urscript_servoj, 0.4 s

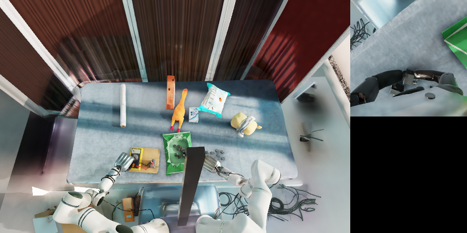R joints 55 -86 -26 -88 -72 63 -29, 343 -179 11, 3 -2 -100, 59 80 0, 15, tips 5 98 109, -8 115 140, -16 79 91, -33 80 78, -49 78 65. L joints -31 -78 5 -78 89 53 7, 376 281 40, -2 -28 -96, 92 -39 9, 0, tips -13 100 106, 5 104 142, 11 79 90, 26 80 78, 42 87 67. Camera 51 23 1303, 45 -2 -89, -5 -100 -1
servoj([0.9647, -1.5048, -0.4494, -1.5342, -1.2629, 1.0997, -0.5078]) # right
rq_move(218) # right
set_thumb([0.005, 0.098, 0.109]) # right
set_index([-0.008, 0.115, 0.140]) # right
set_middle([-0.016, 0.079, 0.091]) # right
set_ring([-0.033, 0.080, 0.078]) # right
set_little([-0.049, 0.078, 0.065]) # right
servoj([-0.5488, -1.3652, 0.0955, -1.3624, 1.5545, 0.9273, 0.1198]) # left
rq_move(255) # left
set_thumb([-0.013, 0.100, 0.106]) # left
set_index([0.005, 0.104, 0.142]) # left
set_middle([0.011, 0.079, 0.090]) # left
set_ring([0.026, 0.080, 0.078]) # left
set_little([0.042, 0.087, 0.067]) # left

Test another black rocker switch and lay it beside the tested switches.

servoj([0.9634, -1.5010, -0.4475, -1.5398, -1.2636, 1.0992, -0.5122]) # right
rq_move(176) # right
set_thumb([0.004, 0.096, 0.113]) # right
set_index([-0.008, 0.120, 0.142]) # right
set_thumb([-0.013, 0.100, 0.107]) # left
set_index([0.005, 0.103, 0.142]) # left
